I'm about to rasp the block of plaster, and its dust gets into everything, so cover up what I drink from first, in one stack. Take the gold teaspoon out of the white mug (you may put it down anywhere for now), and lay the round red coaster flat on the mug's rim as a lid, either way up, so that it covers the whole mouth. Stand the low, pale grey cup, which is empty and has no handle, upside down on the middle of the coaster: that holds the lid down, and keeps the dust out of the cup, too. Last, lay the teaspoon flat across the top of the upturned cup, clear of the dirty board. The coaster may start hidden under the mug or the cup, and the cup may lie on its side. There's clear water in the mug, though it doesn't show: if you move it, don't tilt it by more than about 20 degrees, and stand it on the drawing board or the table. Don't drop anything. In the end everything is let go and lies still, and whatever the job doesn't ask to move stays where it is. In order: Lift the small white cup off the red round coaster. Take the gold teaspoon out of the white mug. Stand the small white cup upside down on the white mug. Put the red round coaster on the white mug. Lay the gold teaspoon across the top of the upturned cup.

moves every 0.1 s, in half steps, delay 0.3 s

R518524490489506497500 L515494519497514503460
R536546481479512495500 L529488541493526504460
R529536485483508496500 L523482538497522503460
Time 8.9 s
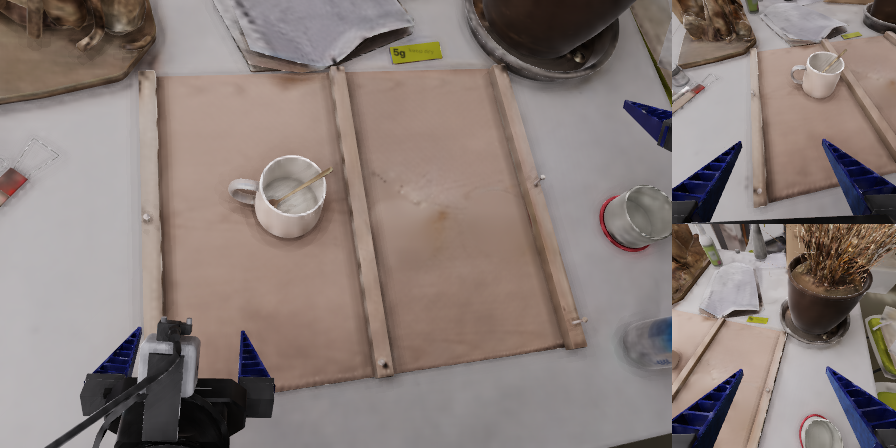C568 R612617340468561573591498541104e659586234 L487649272499558581600502500103e490584155

R529536485482508495500 L522482539498522504460
R538548479476512494500 L529486544493528507473
R529538485483508496500 L522484539497522505489
R526538484482508495500 L523484538498522504500
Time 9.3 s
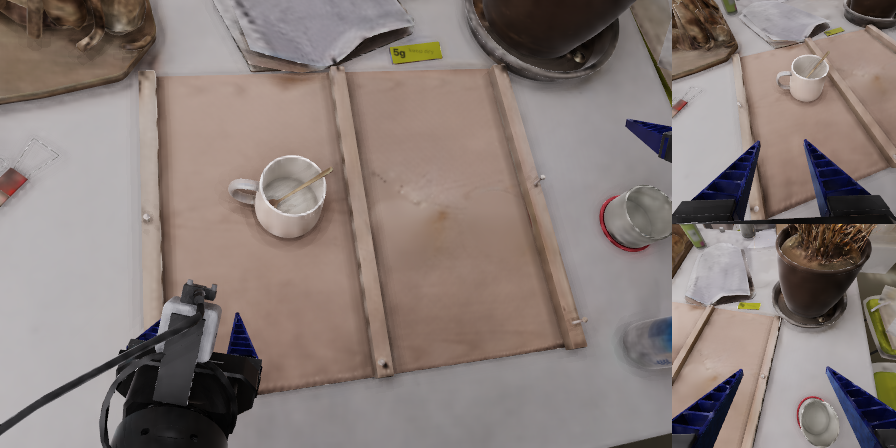C568 R618624337475570567593500535104e660585235 L491647278509562578599503486049e481589161

R537548478476512494500 L530488543493528504500
R529536485483508496500 L522486537496522504500
R529538485482508495500 L522490537497522505500
R537548478478512493500 L532492541494528505500
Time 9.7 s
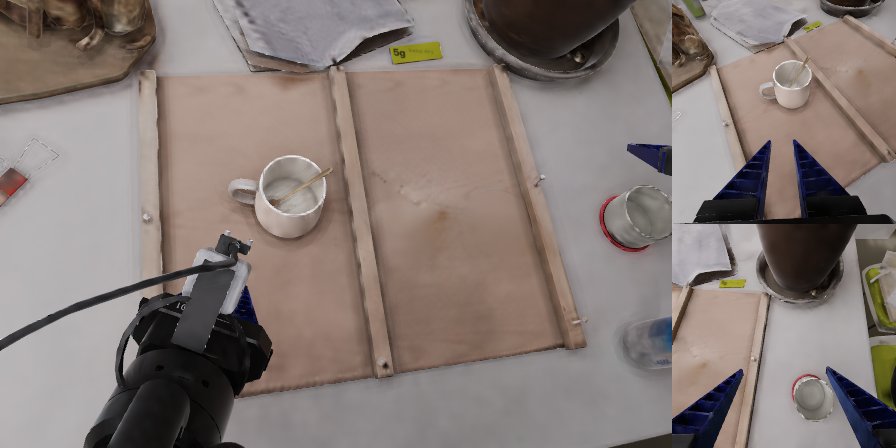C568 R625633333482580557596501528104e661584237 L497645286521566572595505468030e469594173

R529536485483510496500 L522490537496520504500
R529536485482510495500 L519494536496522504500
R538546479478512493500 L529496541494530505500
R528538483482508495500 L519494536497520505500
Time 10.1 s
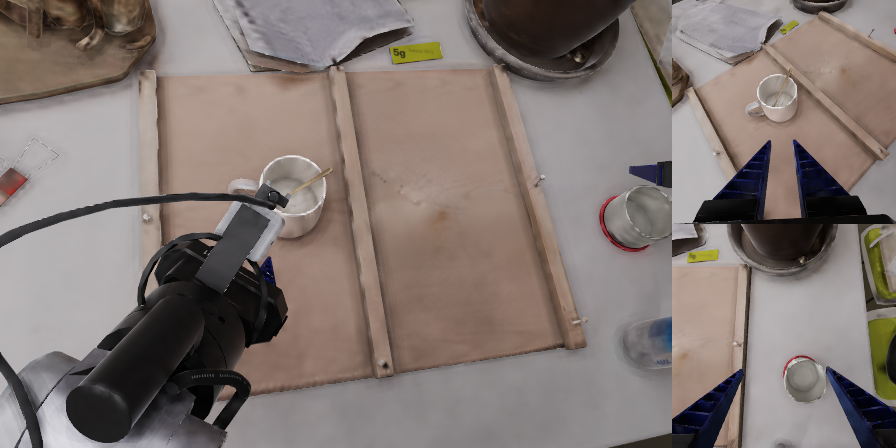C568 R632641329489588546598501521104e661583240 L502642294531569565588506452030e459597189

R528538483482508495500 L521498535496520504500
R538546479476512494500 L529502541491528505500
R531536483483510496500 L518498538494520505500
R509514495494504500500 L521500538496522504500
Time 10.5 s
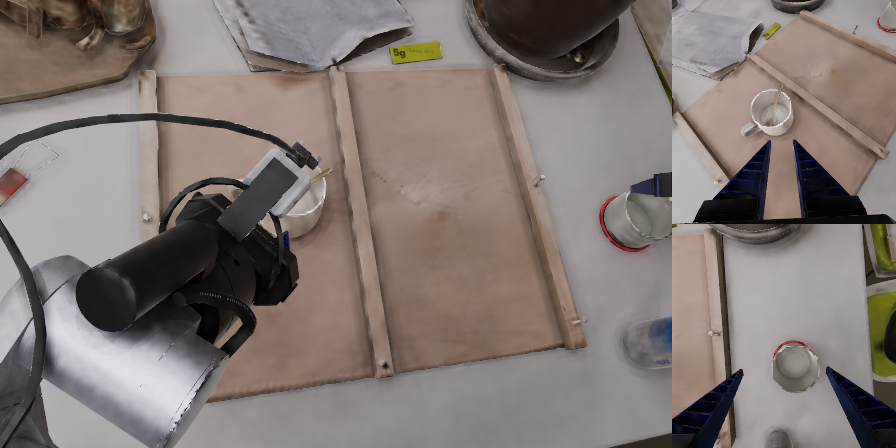C568 R638649326495594534599500514104e660583244 L507641301540572556578506438030e453596205

L532506544493532507500
L518500535496518504500
L518500529496516504500
L524506530493522504500
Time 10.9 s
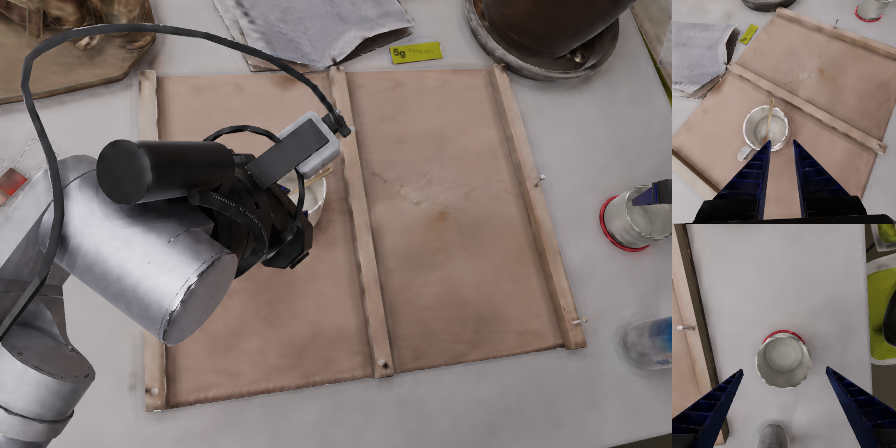C568 R642654323499597526600499509104e659583247 L513642309547576544564504423030e452595221

L522500537494520503500
L510504520497510503500
L509502516499508501500
L513504515497512503500
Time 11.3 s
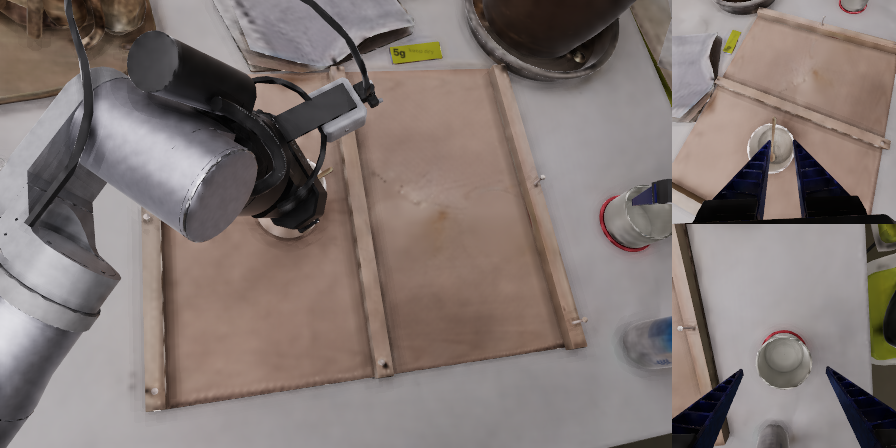C568 R642654323499597526600499509104e659583247 L517642316551579534552503415030e455592235

L512502516497510503500
L511502512499508501500
L507502510499508501500
L508500509497508500500
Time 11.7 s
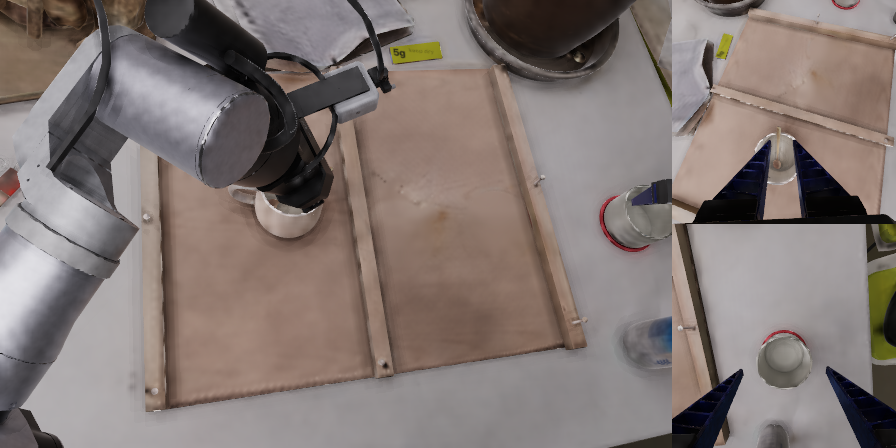C568 R642654323499597525600499509104e658583247 L520642319552580528545502411030e458590242

L508500509497506500500
L507502507497506503500
L507502507497506503500
L504500504
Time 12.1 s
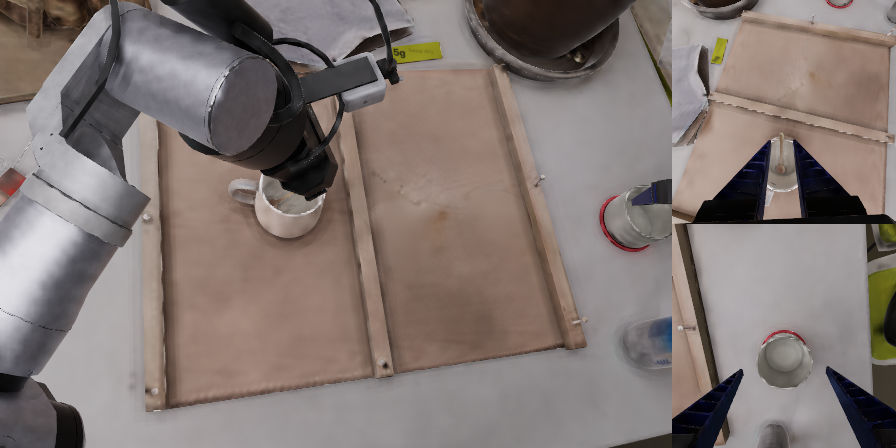C568 R642654323499597525600499509104e658583247 L521642322554581525540501409030e460589247

hold
hold
hold
R500518500 L504528499500504500500
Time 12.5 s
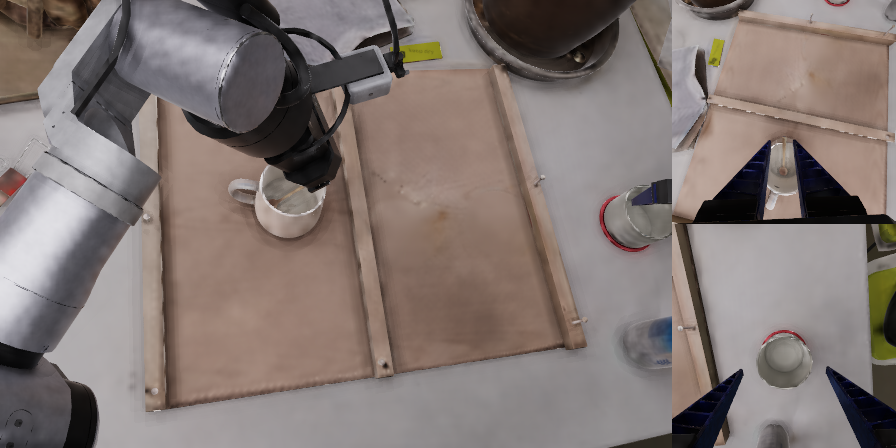C568 R642654323499597525600499509104e658583247 L522642323553582522538500408030e462588249

R500532497 L506550497
R500532497 L504552496500504500500
R503526497 L502542496
R501516499 L501524499
R501516499 L500510497
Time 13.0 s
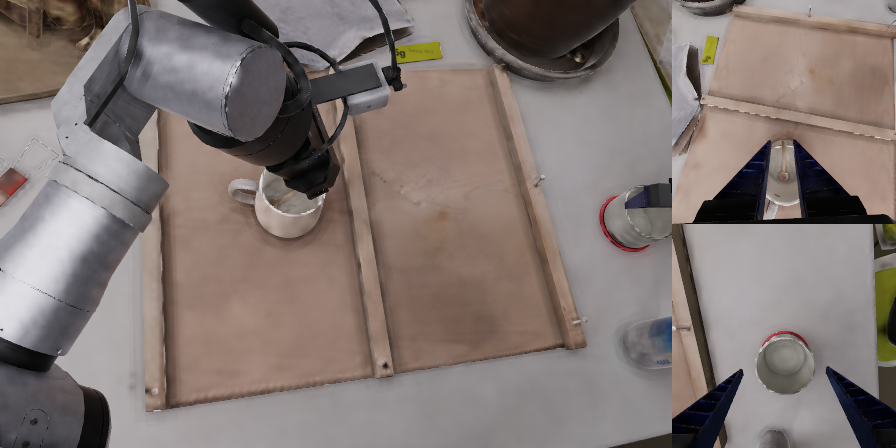C568 R642658323499597525600499509104e657585247 L523648323554582521535501406030e463589249

R501520499
R500520497
R501516499 Le493492504
R501514499 Le491490505
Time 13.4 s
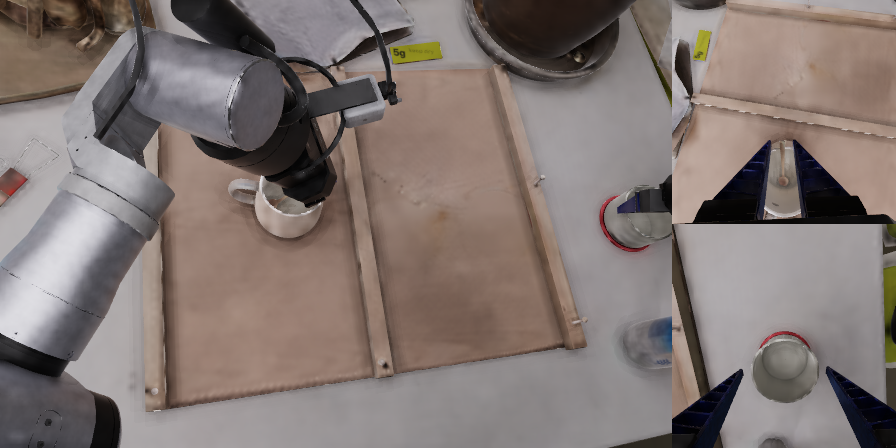C568 R642662323499597525600499509104e656586247 L523652323554582521535501406030e464590249

R501512499
R501512499
R501512499
R501510499
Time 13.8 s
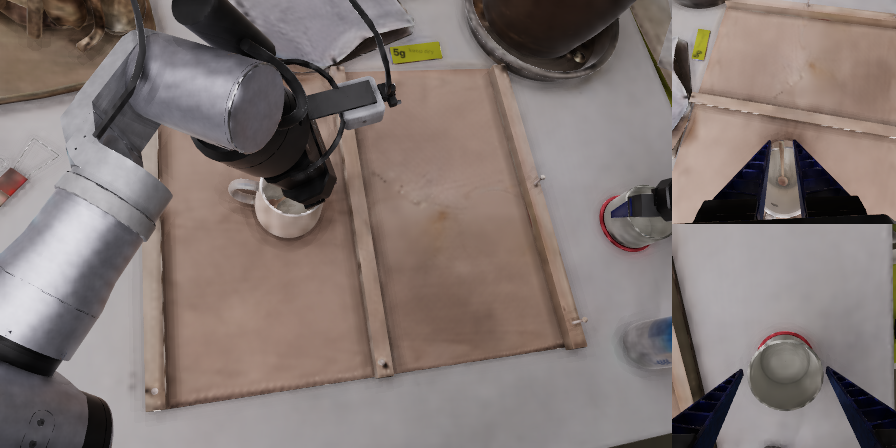C568 R642666323499597525600499509104e655587247 L523652323554582521535501406030e464590249

R503506500
hold
hold
hold
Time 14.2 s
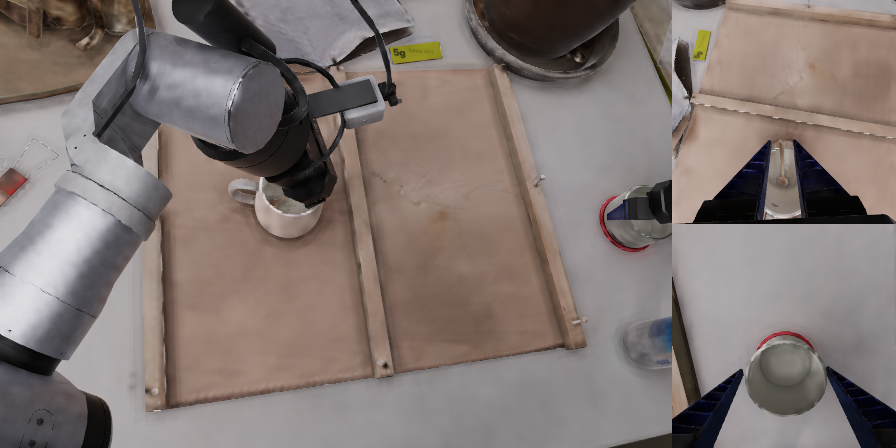C568 R642668323499597525600499509104e655588246 L523652323554582521535501406030e463590249

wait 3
R500500500500500500461 L500500500500500500470
R500500500500500500461 L500500500500500500470
R500500500500500500476 L500500500500500500485
R500500500500500500481 L500500500500500500494
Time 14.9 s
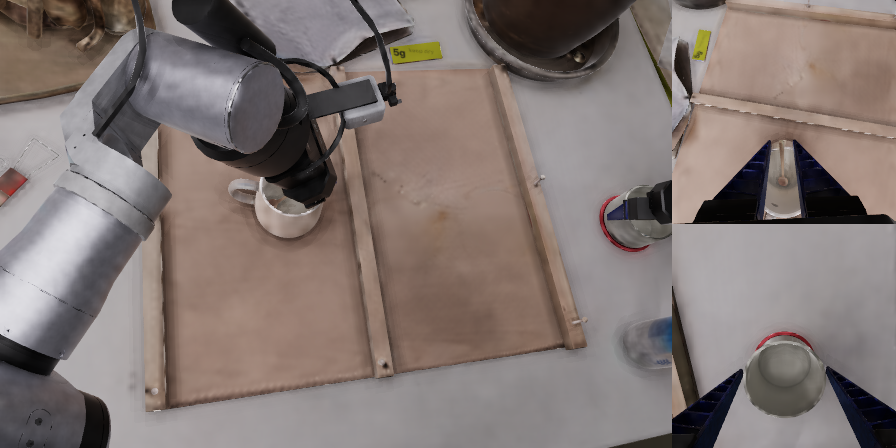C568 R642668323499597525600499509097e655588246 L523652323554582521535501406022e463589249

R500500500500500500481 L500500500500500500494
R500500500500500500481 L500500500500500500494
R500488500 L511472503495500512494
R500476500 L521446508490500522494
R501474501 L528444513496504520494
R477446499498500510490 L526448509493504522494
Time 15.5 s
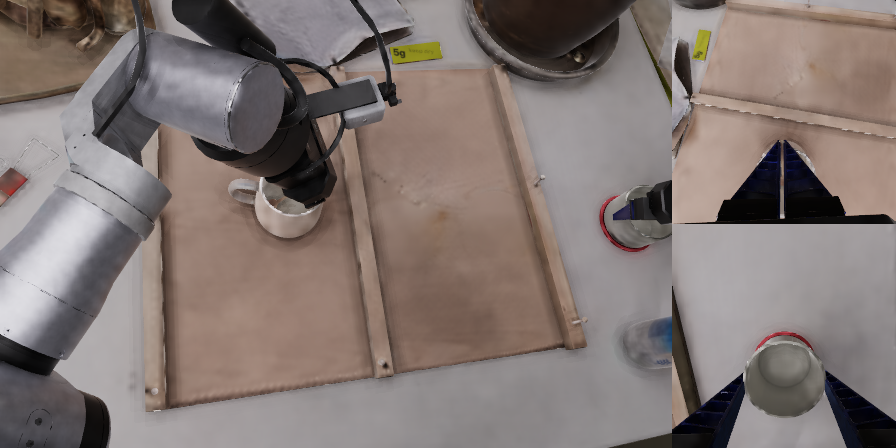C568 R642668322499597525600499509085e655588246 L523652322552583520535500406006e464588250

R452416495493500522490 L528438504488502529494
R452416503497500524490 L522458488494504527494
R456434505497502521490 L506496465496506522494
R456442499496502522490 L501516451493506519494
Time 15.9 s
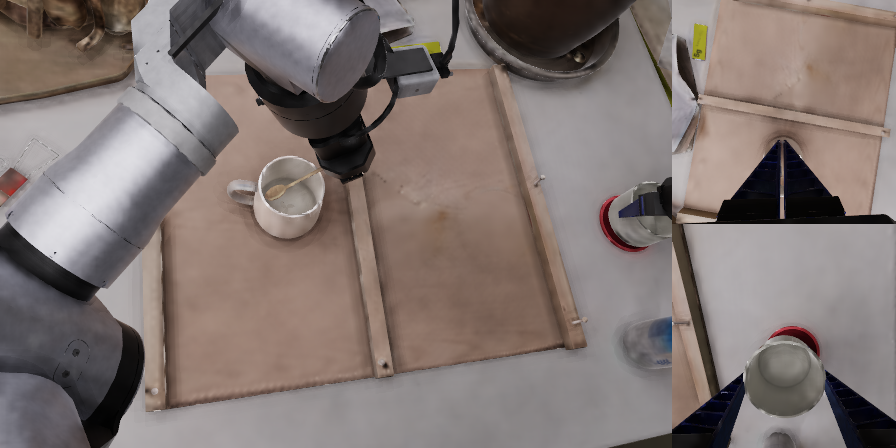C568 R638659321493597522599505509085e657586247 L528640324537592513535499406006e469581261

R476462503499500514490 L504506472497504511494
R474472501498500513490 L501516465498504510494
R453468496495500521490 L495530446496506514494e488500495
R451464499496502522490 L494536436495508515494e488498495
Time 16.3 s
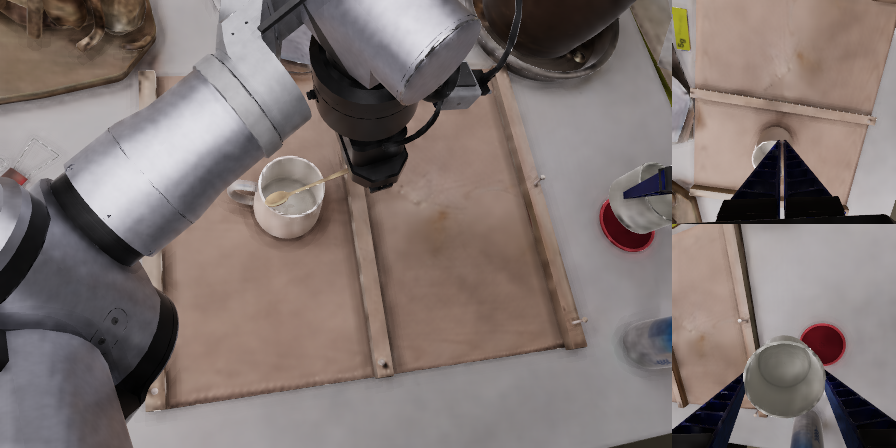C568 R628646321477595520597521508085e658583249 L529638318523597509532501405006e474578265

R452468497494502524490e504490507 L490532441496506517494
R449470497494502527490e504490507 L493534439496506517494
R455474497496502522490 L495536437495508515494
R452474497494502524490 L496536436494508514494e501498501
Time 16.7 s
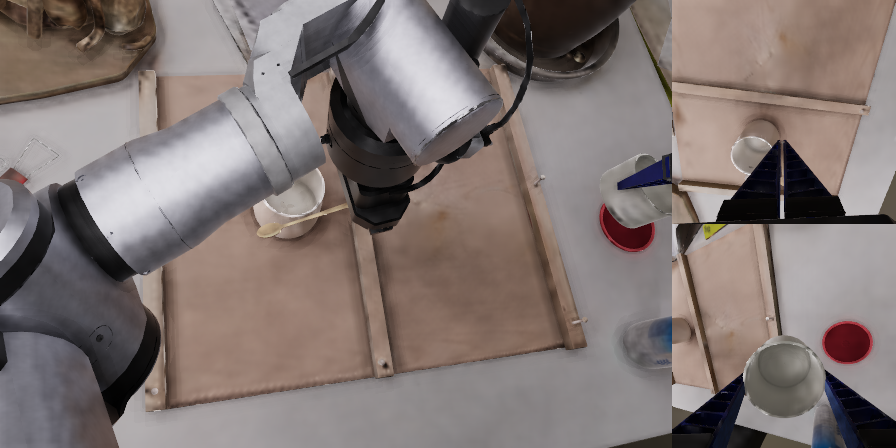C568 R619640320463592516593536507085e657583251 L528643307514599506529502404006e472578265

R449470497493502525490 L494536436495506515494e501494504
R452472497494502524490 L490532444496508517494
R451472499494500524490e497500505 L493538444495508515494
R449470497494500524490e497500505 L496546445495506515494
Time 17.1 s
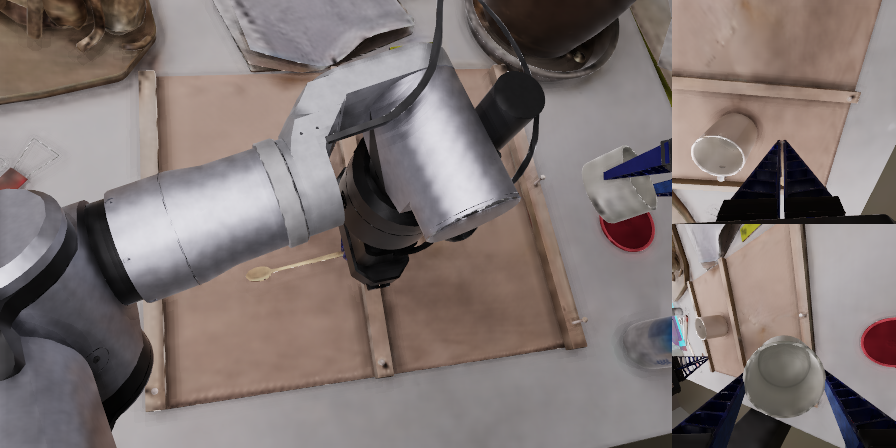C568 R608634319447584512585553504085e656583252 L527650294503600502525501403006e473580264

R453474496496502522490 L495548446495506515494e521502508
R451474496494502524490 L496556466495504512494e526498511
R452474497493502525490 L496560490498504513494
R458476498495500521490 L497556494498504510494
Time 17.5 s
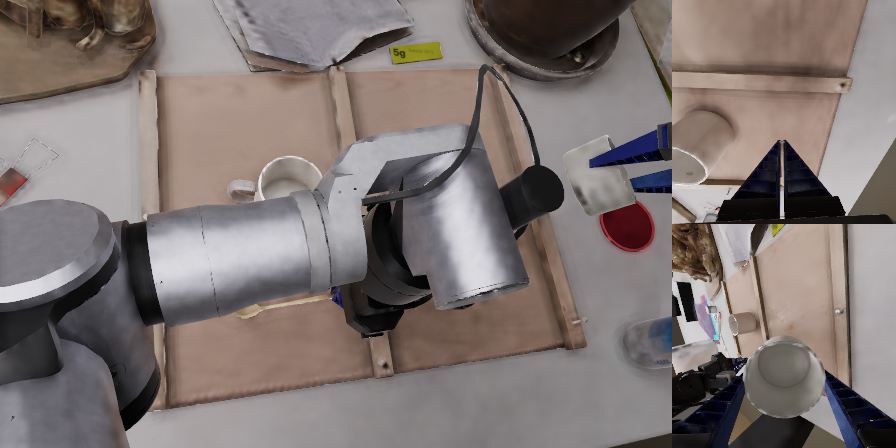C568 R598629318433574509574567501085e655585253 L526659283492600499520501402006e476582263

R473482500496500514490 L499540493497504505494
R476482500498502513490e500500500 L497522494
R475484499498502513490e501500499 L500512497
R479490495497500511490 L500508497e502490509
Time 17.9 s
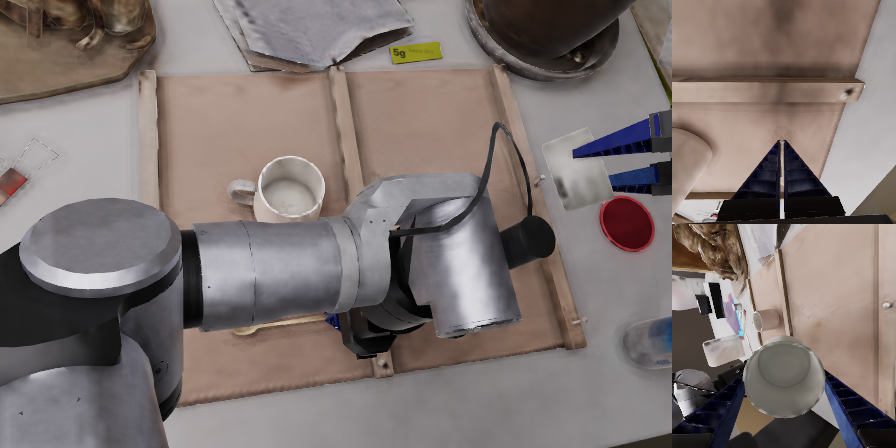C568 R588624317422563507563578498085e651588254 L525670280484599498517501402006e481584264

R482490498498500510490 L500506497e504488510
R486492499498500507490 L497504505
R487492501498500507490 L499504501
R489492499
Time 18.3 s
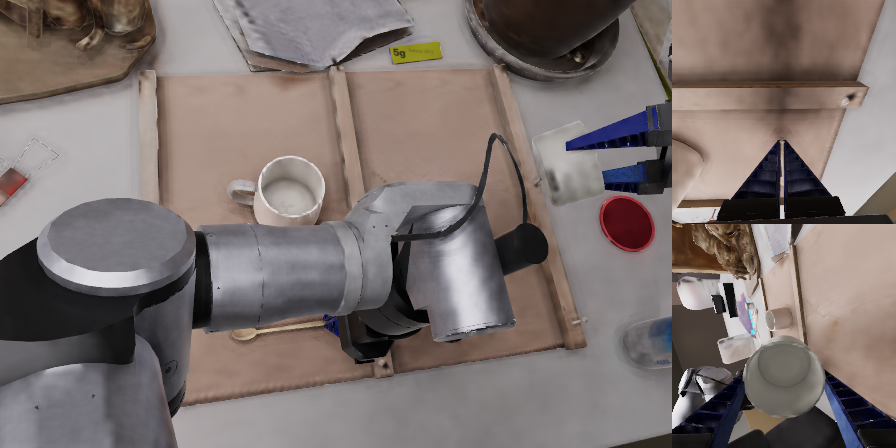C568 R583621317417556506556583496085e651589254 L525672279484599497517500401006e482584264

R490492498500500506490 L501504499
R489492499500500506490 L501504499
R490492501498500504490 L501504499
R494494500
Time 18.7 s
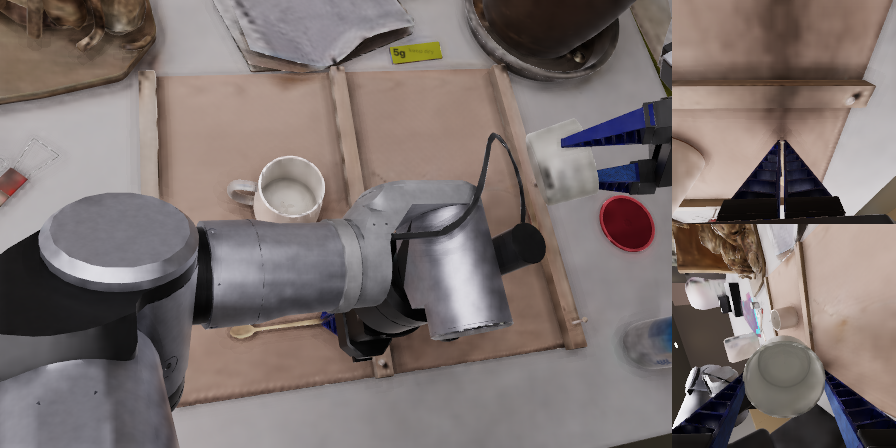C568 R581620317415553506552585495085e650589254 L525673280483599497517500401006e482583265

R497496500 Le503494506
Le503494506
hold
hold
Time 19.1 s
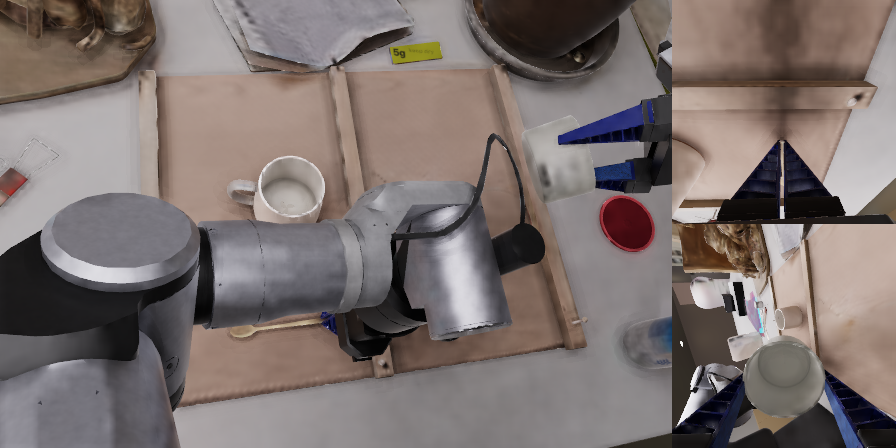C568 R579619317414551505551586495085e649590254 L525673280484599497517500401006e482583265

hold
hold
R485492498498500510490 L500498500500500500540
R470484497496502517490 L500496500500500500540
R466482498496502517490 L500486500500500500540
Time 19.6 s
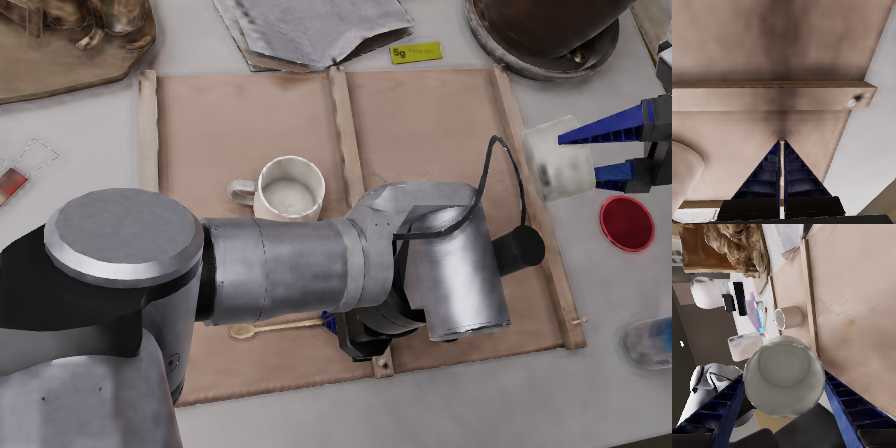C568 R579619317414551505550586494085e648590254 L525673280483599497517500401006e483582265

R467482500496502517490 L500478500500498500540
R472484498496502514490 L498456507502498496540
R477486499497500511490 L494436511502498490538
R477486499498500510490 L494426514503498489522
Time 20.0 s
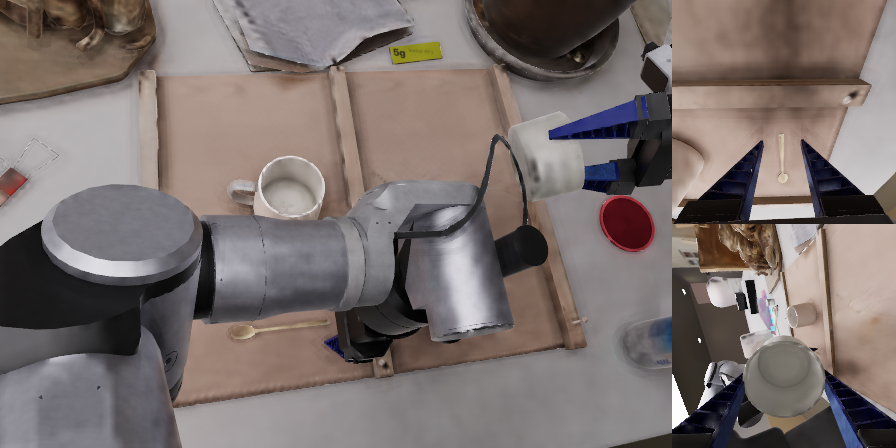C568 R573616316409541504541591492085e646593254 L525672279483599497517500401057e482581266

R487494501500500506490 L500456508502500493508
R486492499500500508490 L495460515502498485500e459464502
R477488499498502513490 L485444522503496476500e428454489
R477488499497502511490 L481442530504496478500
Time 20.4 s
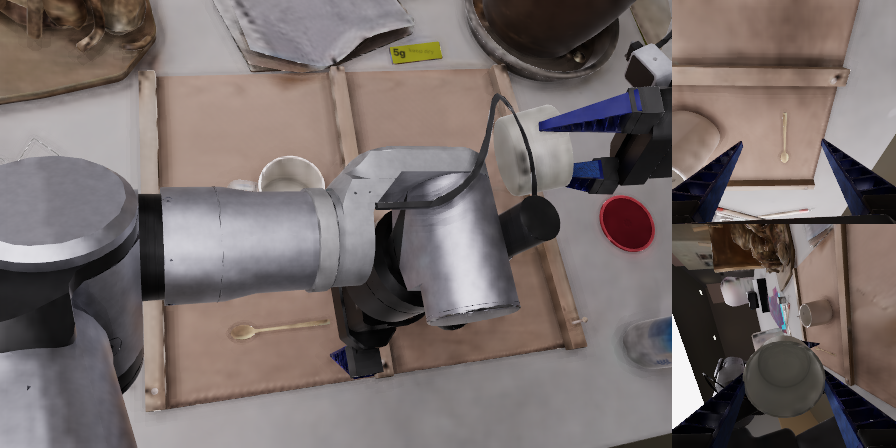C568 R569613315406534504533594490085e643595254 L524660281489599498518500402102e474576267

R479488497497500511490 L487444522504496475500
R475488499498500513490 L482440524504494472500
R477490499498502510490 L485450522503496476500
R477488499497502511490 L485450522503496476500
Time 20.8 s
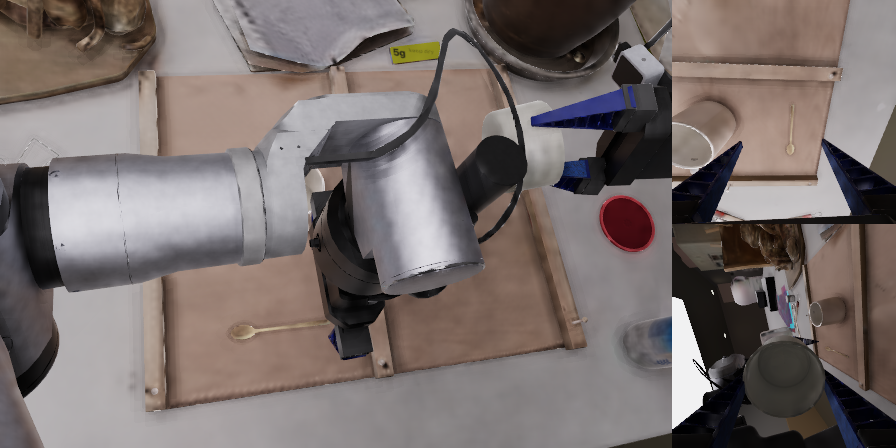C568 R564611315404526504526596488085e640597253 L521650285504600499521498402102e463568264

R475486499496500514490 L483442523503494473500
R479490500497500511490 L482450524504494478500
R479490500498500510490 L483450523504496478500
R475486499498502513490 L480442523503494473500
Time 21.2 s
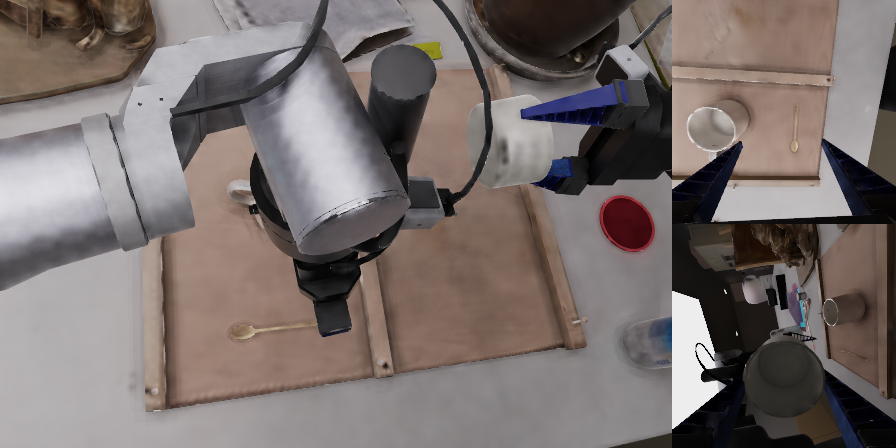C568 R559608314402518504517598486085e637599253 L518638290523597501523496403102e450562257

R477488499497502511490 L480450526503494476500
R479490497498500510490 L480450526503494476500e475494463
R476488497497500511490 L479442527503492473500e475496460
R477488499497500511490 L479450524504492478500
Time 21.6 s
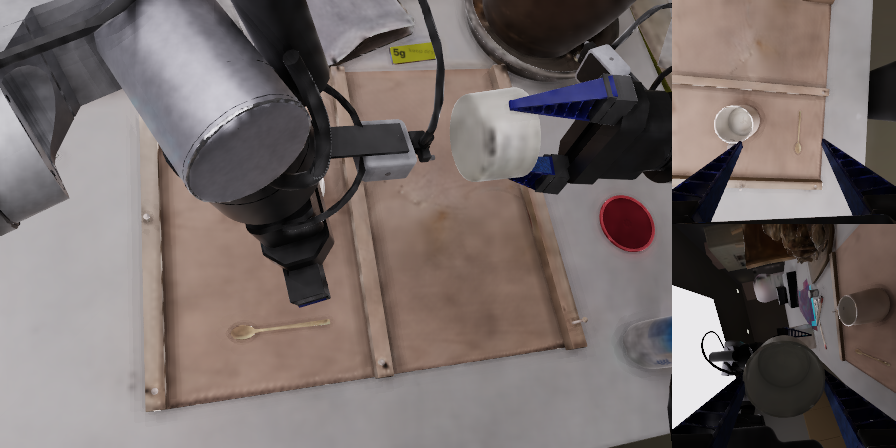C568 R554606314401510504509598484085e633601253 L514627294541591504525493403102e442557249

R477488499497500511490 L479450524504494478500
R475488499498502513490 L479442527503494473500
R477490499498502510490 L479452527503492479500
R476490497495500512490 L484450525501492475500
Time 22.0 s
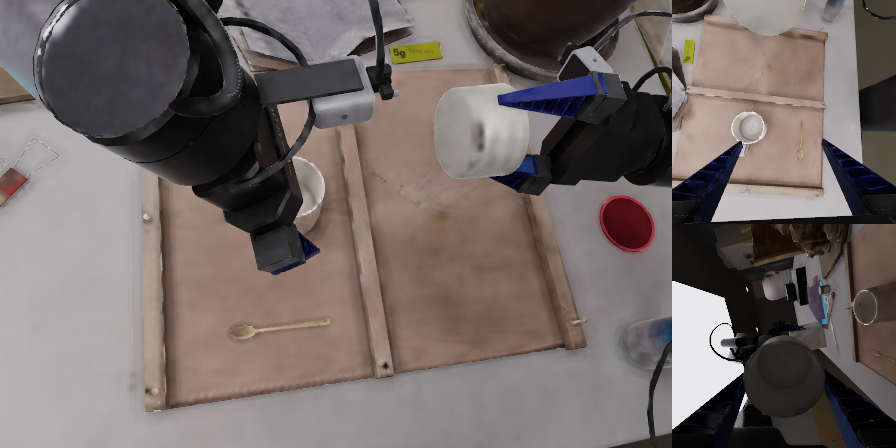C568 R550603314400502503501598482085e629603252 L511616299556582507526490404102e437555242

R469484498495500515490 L489438526503494468500
R479490497498500510490 L486464520504494480500
R480490499498500510490 L499470514503494479500e501528489
R472486498496502514490 L512456513502494469500e505542488
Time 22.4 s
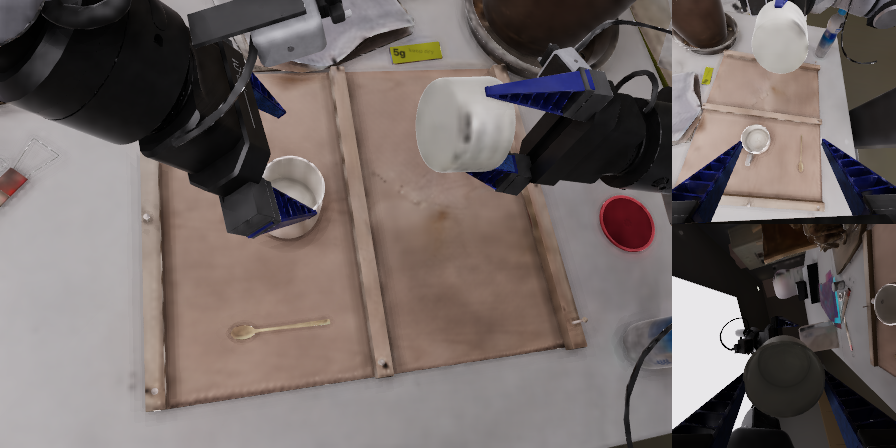C568 R544600313400492504492598479085e625605251 L509605303572569511527486405102e435555238

R480490499498502510490e497500500 L507472510501496480500
R483492499497500508490e504498502 L512480508502496482500
R480494499497500508490 L524476506503496476500
R478490496498500510490 L520480504501494477500
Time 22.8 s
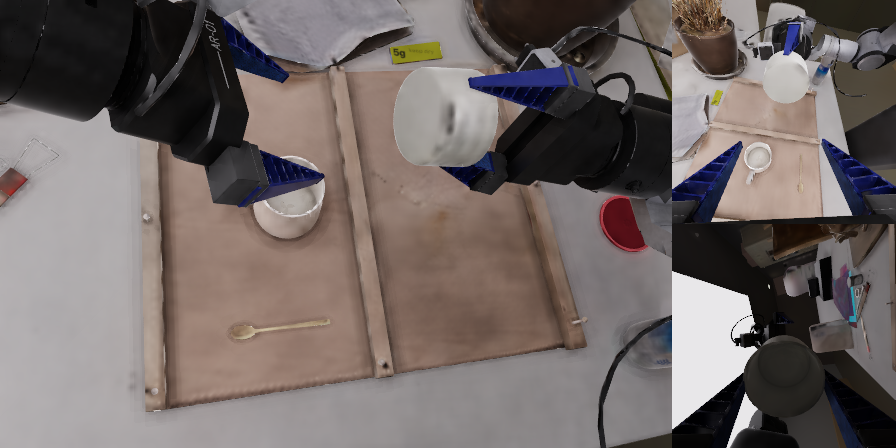C568 R539597313401484504483596478085e620606251 L509597307582555515529483406102e435560235

R489494499498500507490 L510488502502496487500e510538493
R490496501498500504490 L510490502502498490500e514540498
R489496499498500504490e510496505 L513484502502498487500
R489494499500500506490e512496505 L510488502501498489500
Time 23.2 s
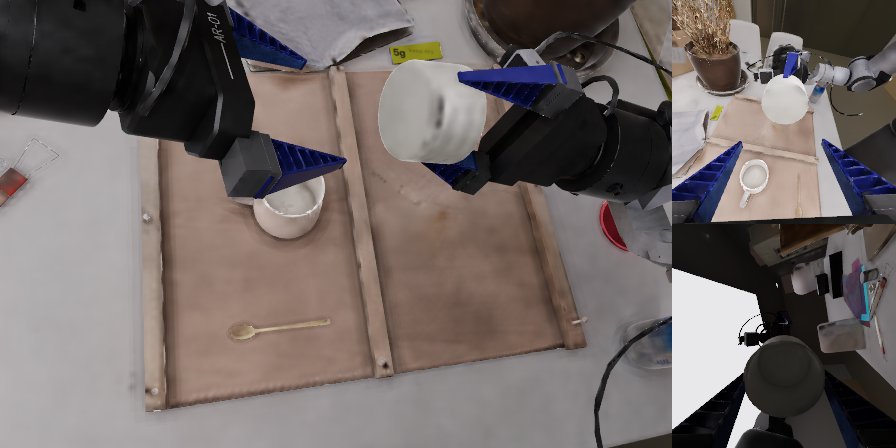C568 R535596312403478505477594476085e619606251 L513593308588543518529480406102e436565233

R490502498500500503490 L510490502502498490500
R492498500498500504490 L508492503500498492500e516530499
R493496498 L508492500500500492500e517534501
R493496498500500503490 L507488502502498490500
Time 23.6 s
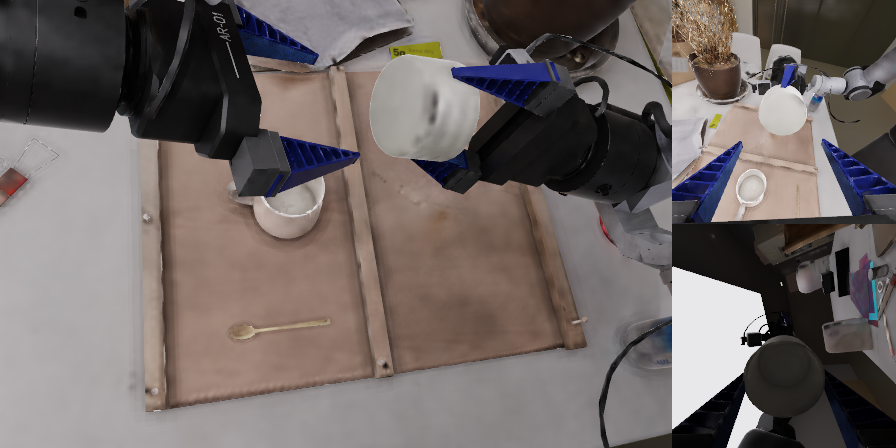C568 R533595312404474505474593476085e619606252 L515591308591536520529479406102e438571233

R494496500 L505492503502498493500
R496498501e512496505 L506496500
Re514496504 Le507510502
R499504499 Le506510500
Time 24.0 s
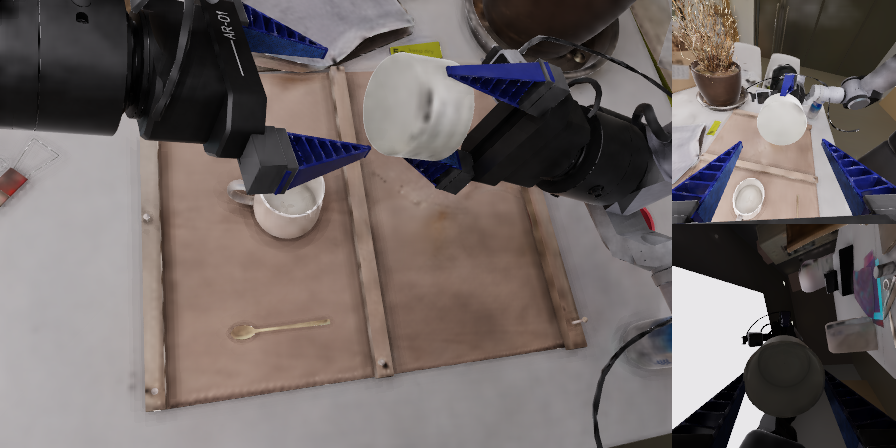C568 R532594312404472505472593475085e618606252 L517589309593530521528478407102e440576232

hold
hold
hold
L521508505
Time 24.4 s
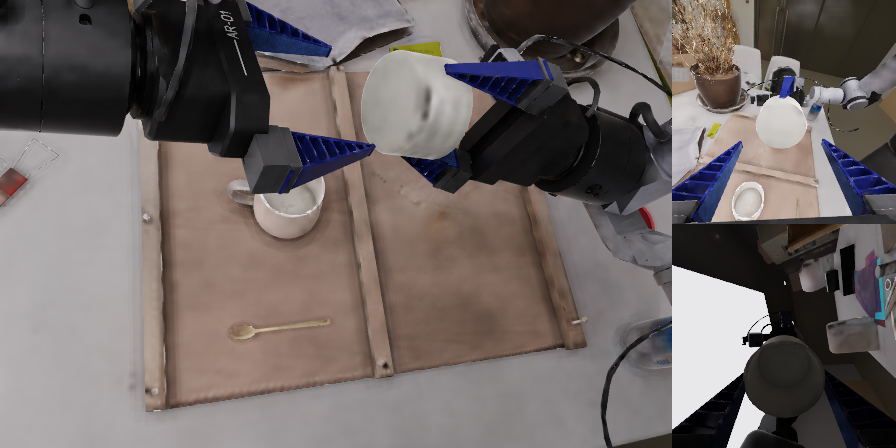C568 R532594312404471505471592475085e619606252 L517589309593529521528478406102e441577232

L538512509
L544512507
L525506504
L520504504e518520511
L522504507e522522513
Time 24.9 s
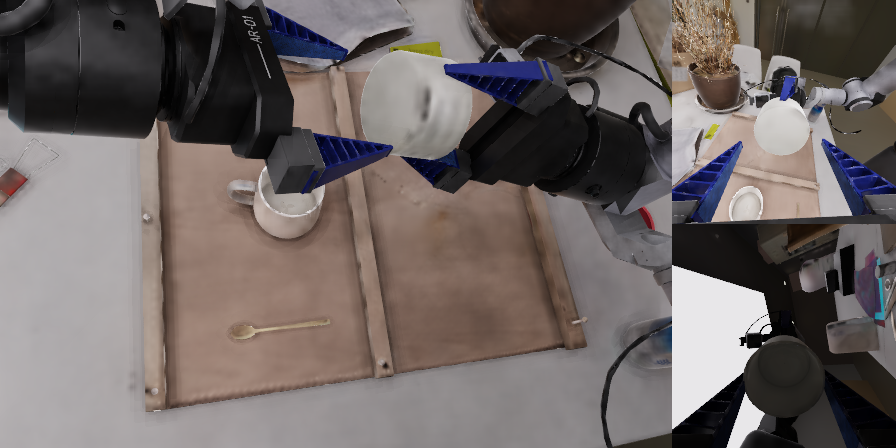C568 R532594312404472505471592475085e619606252 L522590310593529521528478407102e443579234

L521502505
L517502507
L515504505
L514502504
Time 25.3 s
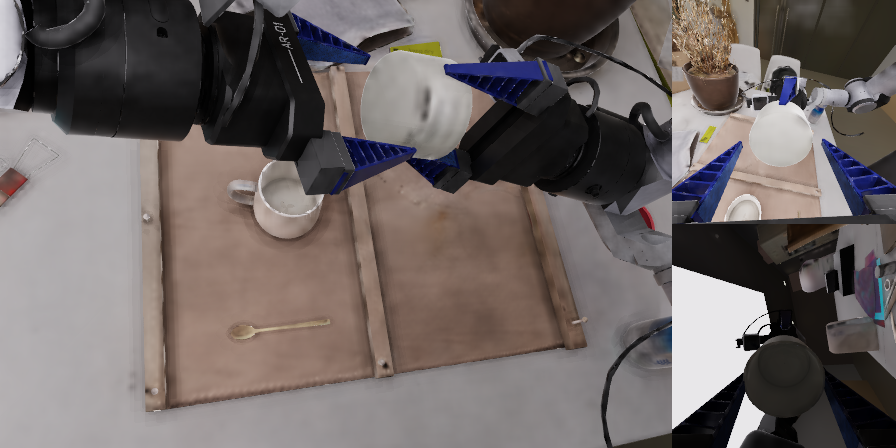C568 R532594312404472505471592475085e620606252 L527592311593529521528478407102e446582236

L513502502
L513502502
L511502503e514512506
L508500503e514512506
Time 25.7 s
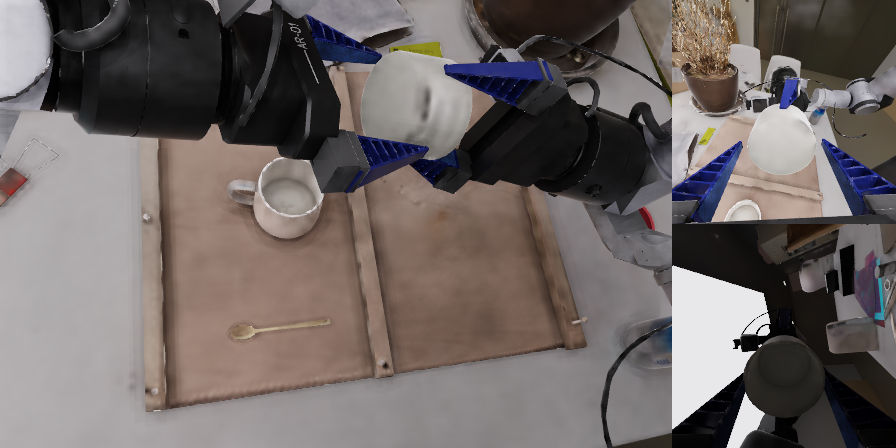C568 R532594312404472505471592475085e620606252 L529593312593529521528478407102e447583237

L504498502
hold
hold
hold
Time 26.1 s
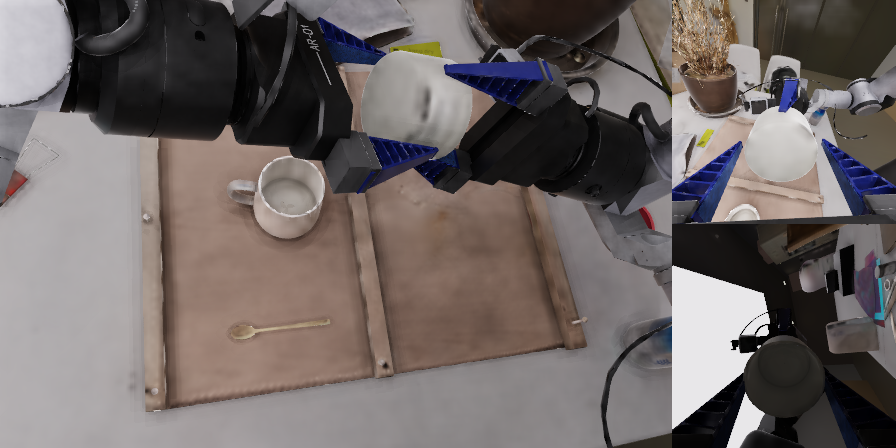C568 R532594312404472505471592475085e620606252 L531593312593529521528478406102e449585237

L500498500499500499462
L499498501499500499462
L499500501500500500477
L500500500500500500483
L500500500500500500484
